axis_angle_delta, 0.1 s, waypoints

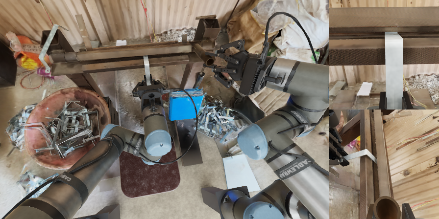R 518 -187 872, 64 64 -43, 61 -9 79, 31. L 578 1 698, 95 -1 -32, -1 -100 0, 18. Camera 228 23 1286, 33 -11 -94, -16 -99 6

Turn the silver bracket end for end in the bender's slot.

right position: 1.4 -0.1 1.8; rotation: 0.01 1.00 -0.01 6.9; gripper: 3.1
left position: -0.6 0.1 0.7; rotation: 0.02 1.00 -0.01 4.0; gripper: 0.0
